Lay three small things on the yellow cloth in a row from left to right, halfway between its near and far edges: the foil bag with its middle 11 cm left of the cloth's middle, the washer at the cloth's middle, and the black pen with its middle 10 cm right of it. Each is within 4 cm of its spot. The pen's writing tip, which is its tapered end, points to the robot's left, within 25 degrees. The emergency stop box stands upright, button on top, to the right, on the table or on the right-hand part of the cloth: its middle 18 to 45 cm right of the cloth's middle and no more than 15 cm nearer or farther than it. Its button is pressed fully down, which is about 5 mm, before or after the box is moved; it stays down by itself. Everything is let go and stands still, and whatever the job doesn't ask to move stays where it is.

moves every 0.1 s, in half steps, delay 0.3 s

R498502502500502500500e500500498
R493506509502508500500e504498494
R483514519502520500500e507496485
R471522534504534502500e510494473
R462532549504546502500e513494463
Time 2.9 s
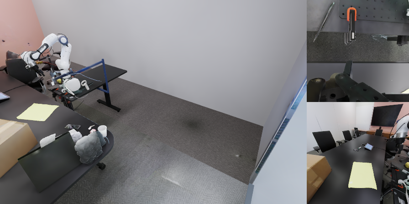C535 R138758772531594512583479449086e205653834

R457540562506558502500e512492453
R454548574506566502500e510490445
R454554584508576499500e503490440
R457558596508582499500e497490436
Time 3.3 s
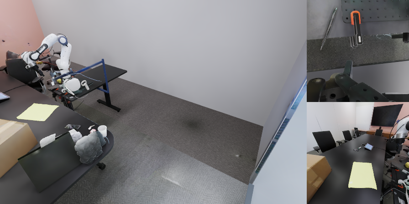C535 R134761778532594510575481437086e206653831

R462562605510588499500e489490435
R469564615510594497500e481490435
R479566620510596497500e473490440
R492568625510598495500e466492447
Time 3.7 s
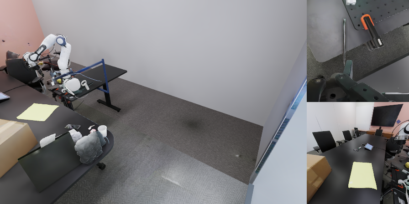C535 R128768791534594501547484413086e206651824

R502568626512598495500e460492453
R514566623509598493500e455494461
R523564619509596493500e454496472
R533560610509594493500e452496480
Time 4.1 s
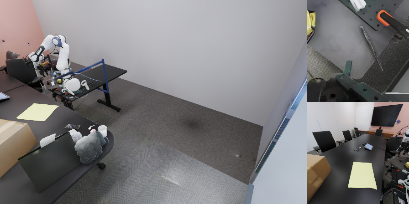C535 R125778811534593489502488401086e203650816

R540556601507588491500e455498490
R543552589507582491500e458498495
R544546577506574494500e462498501
R541542565506566494500e468500505
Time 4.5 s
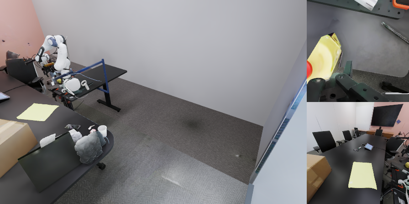C535 R129787829530593478456493411086e197649812

R536534551506556494500e474500506
R527526536504544496500e480500506
R516518523504532498500e486500503
R507510511502520498500e492500499
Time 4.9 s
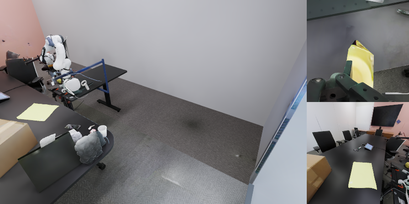C535 R136794842524593471427497432086e192649812

R500506504502512500500
R496502500502508500500
R496502500502506500500
hold
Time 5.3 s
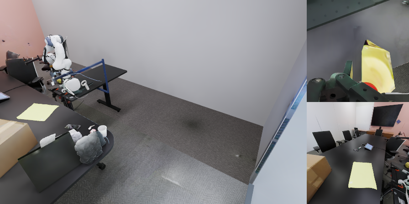C535 R140796845522592468418500443086e190649813

hold
hold
hold
hold
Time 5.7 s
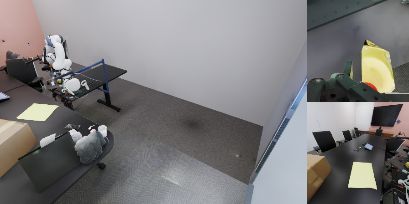C535 R139797845521592469417500444086e190649813

hold
hold
R500508504
R499514510
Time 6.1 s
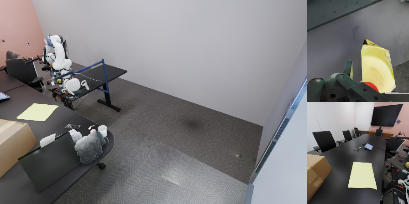C535 R139797846521593469416500445086e189649813

R501534516500496500500
R502550522498492500500
R507562513498492500500
R512570505496492500500
R514568495496494500500
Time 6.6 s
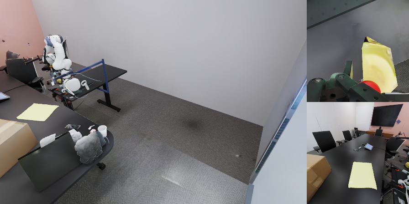C535 R139799847520593470416500446086e187649814

R515564489496494500500
R511550489498494500500
R507536489498494500500
R502520494498494502460
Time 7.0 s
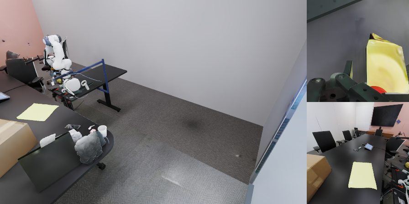C535 R140808847521593470417501445086e179650821

R498510496498494502460
R496502498498494502460
R496500498498494502460
R496498498498494502460
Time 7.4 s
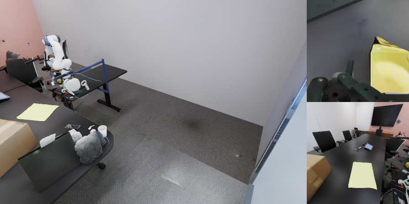C535 R142814846522593469417501445077e174652825

R496500498498494502460
R496500498498494502460
R496500498498496502460
R496500498
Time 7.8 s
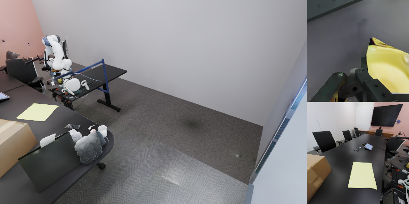C535 R142814846522593469417501444053e174652825

R496500498
R496500498
R496500498
R496500498
R496500498
R496500498
R496500498
R496500498
R496500498
R496500498
R496500498
R496488500
R494478504
R488444503
R482410501
R470392472
R462388445
R454412395
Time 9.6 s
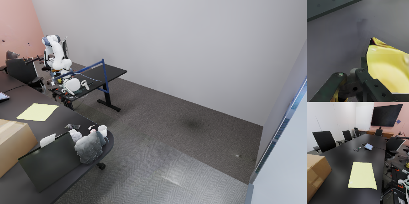C535 R142813846522592469417500444052e175652824

R448438356
R448460328
R452472319
R452476321
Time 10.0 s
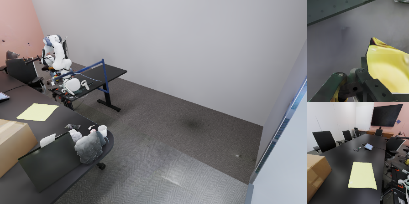C535 R134802838521592468418499443052e184649815

R448478326
R442480330
R436480330
R430484329
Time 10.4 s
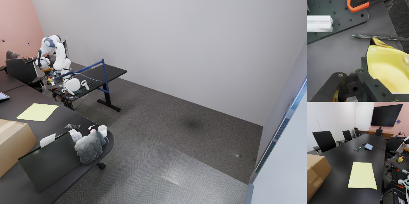C535 R126799811522592468418500442052e188649808

R426492325
R424500323
R424506319
R421512318
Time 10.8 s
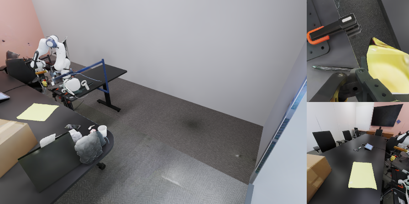C535 R118797786521593470419500442052e187650804

R419516316
R417522318
R416526320
R414528320
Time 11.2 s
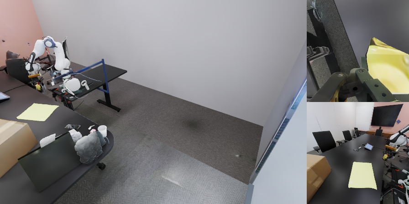C535 R109798760520593470418499442052e176651803

R414530320
R414530322
R414530328
R420536350
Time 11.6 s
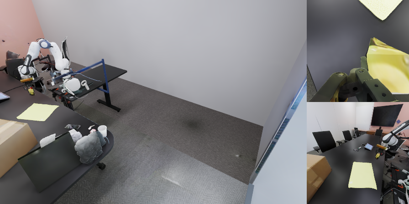C535 R099800734520593469418499442052e158657800

R428540369
R440556402
R452568428
R462574455
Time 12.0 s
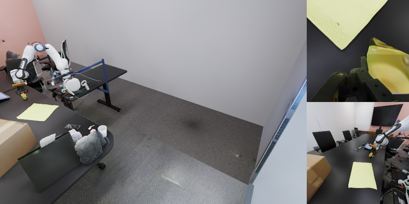C535 R090803710521592467418498443052e143668794

R470574472
R475558484506498502490
R479540492506498504490
R481524493504498504490
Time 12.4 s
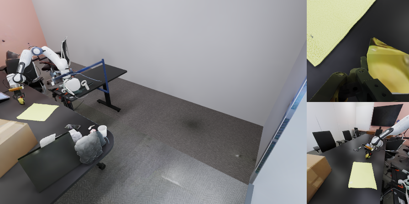C535 R085813699522592467418500443052e135678787

R484514495504498504490
R486508499506498504490
R486504499506498504490
R488504501506498504534
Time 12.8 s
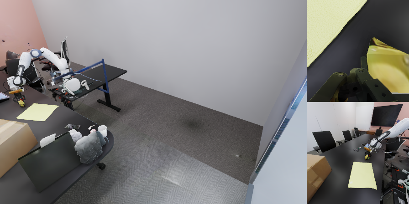C535 R084820697523592467418500443052e131683785

R488502501506498504534
R490502503506496504534
R490504503506496504526
R496504504506498502516
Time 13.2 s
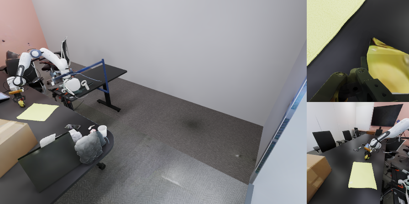C535 R084820697523592467417500444056e131684785

R500504504504498500507
R502504504
R502502504
hold
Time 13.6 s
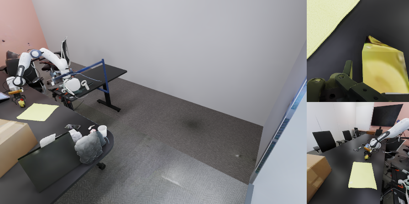C535 R082820697521593468418499443086e131684784

hold
hold
hold
hold
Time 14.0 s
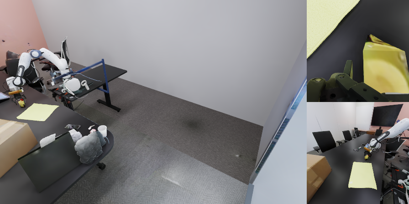C535 R082821697521593470418500442086e131684784

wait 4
R498488504
R494478506
R491454515
R488432523
R488422527502500504491
R490418529506500506491
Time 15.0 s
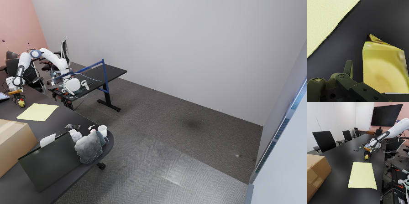C535 R082820697522593470418500443086e131684784

R497418534519500515468
R499418542532500522476
R510434553528500520460
R519448559519500513460
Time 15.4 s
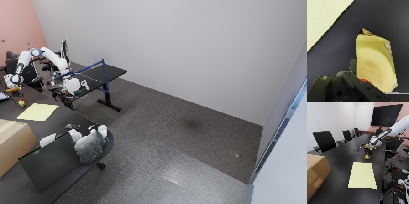C535 R078812699521593470418500443075e134680786

R523472558511502507460
R519492559506502504460
R518504545504502504467
R514510529502500504478
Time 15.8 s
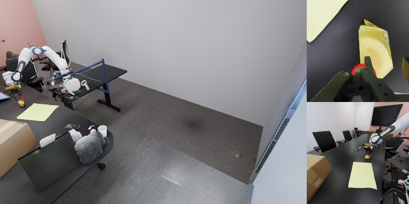C535 R077804704514597481419500442038e140674785

R509510517500500504487
R505510512
R503512508498500506500
R500516506498500506500
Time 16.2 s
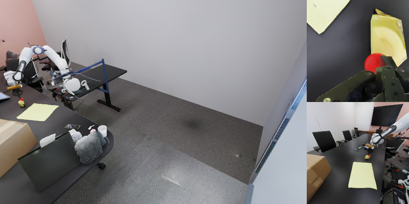C535 R079805709514598484418502443001e142672786

R500522506498500506500
R500528504
R500532504
R502542506
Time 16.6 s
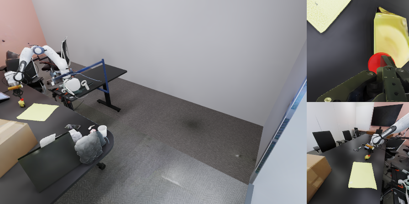C535 R080806710514598484418503443000e142672786

R504550506
R505558508
R505562508
R507566509
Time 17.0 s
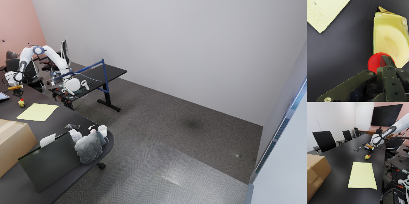C535 R080807710513598484418502443000e141672786

R507572509
R509578511
R509578511
R509578513
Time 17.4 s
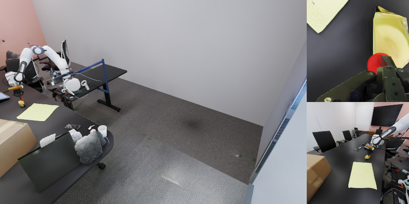C535 R080808709513598483418501443000e141672785

R509578513
R509578513
R509578513
R509578513
